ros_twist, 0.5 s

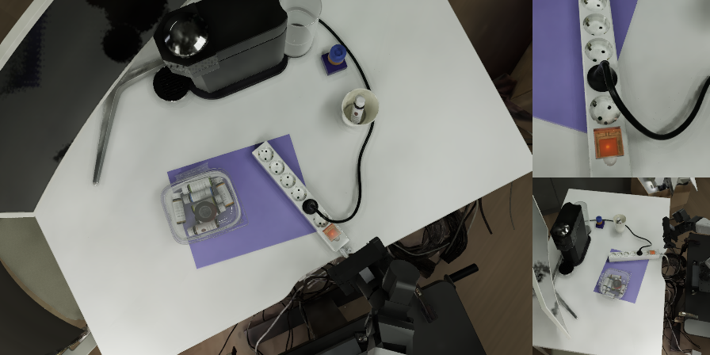R 258 -143 149, 69 5 -73, 17 -98 10, 74. Camera 442 -9 1303, 5 -3 -100, -42 -91 0

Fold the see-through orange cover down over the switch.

finished: true
